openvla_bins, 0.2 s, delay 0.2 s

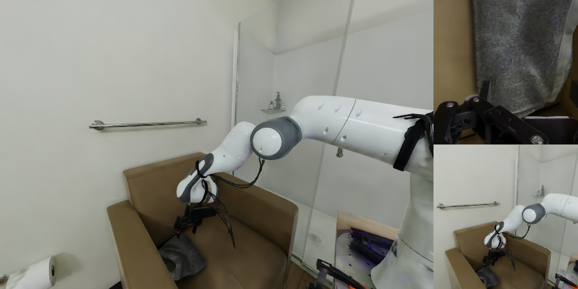R -157 465 698, -25 97 -1, -74 -20 -65, 88. Camera 386, 1 -97 -23

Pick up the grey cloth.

135 99 114 128 128 127 255
